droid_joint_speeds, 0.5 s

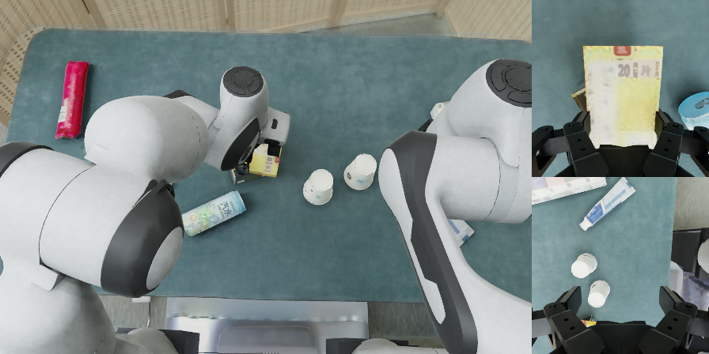R joints -1 -41 -1 -153 0 112 44, 329 -257 327, 0 1 -100, -100 1 0, 85. L joints -17 17 -6 -136 4 153 27, 464 55 66, -1 1 -100, -99 14 1, 64. Camera 51 -1 1100, 33 1 -94, 5 -100 1

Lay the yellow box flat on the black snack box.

[0.00, 0.00, 0.00, 0.00, 0.00, 0.00, 0.00, 0.00, -0.01, 0.00, 0.01, 0.00, -0.01, 0.00, 0.00, 0.72]
